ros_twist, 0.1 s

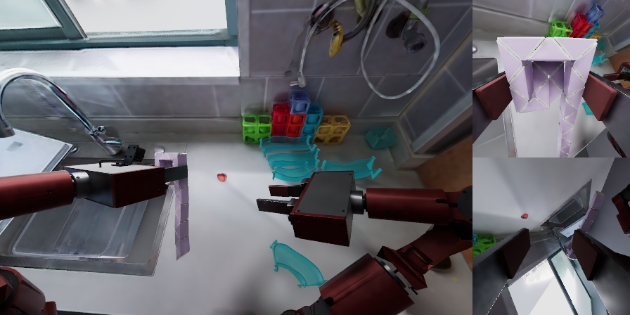R 510 -215 155, 20 86 -48, -73 46 50, 51. L 544 -9 198, 55 -46 -70, -26 -89 38, 66. Camera 360 -178 542, 53 8 -84, 6 -100 -6

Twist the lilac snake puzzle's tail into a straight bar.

right_twist: {linear: {x: 0.024, y: -0.057, z: -0.024}, angular: {x: 0.00, y: 0.03, z: 0.01}}
right_gripper: {position: 0.050}
left_twist: {linear: {x: -0.041, y: -0.013, z: -0.096}, angular: {x: 0.42, y: 0.42, z: -0.29}}
left_gripper: {position: 0.055}
